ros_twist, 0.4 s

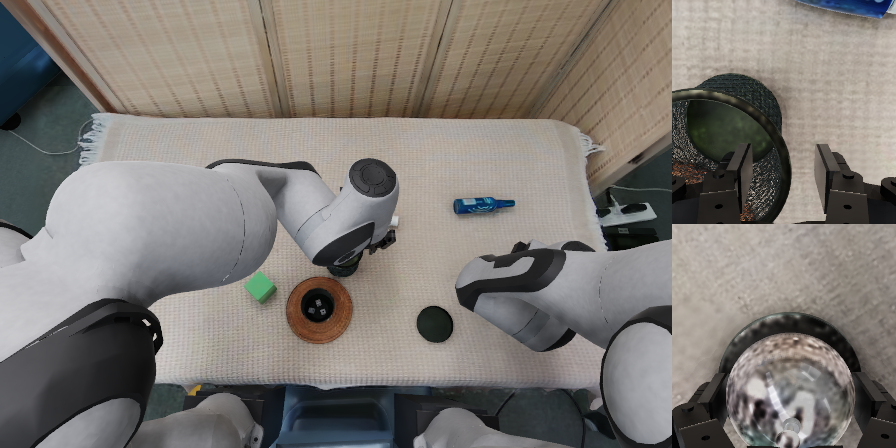R 308 -351 23, 1 1 -100, -48 -88 -1, 65. L 389 -32 98, 0 -1 -100, 9 -100 1, 36. Camera 133 3 876, 37 3 -93, 6 -100 -1

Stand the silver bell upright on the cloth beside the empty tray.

right_twist: {linear: {x: -0.007, y: 0.005, z: 0.002}, angular: {x: -0.01, y: 0.02, z: 0.00}}
right_gripper: {position: 0.085}
left_twist: {linear: {x: -0.001, y: 0.000, z: -0.001}, angular: {x: 0.00, y: 0.00, z: 0.01}}
left_gripper: {position: 0.000}
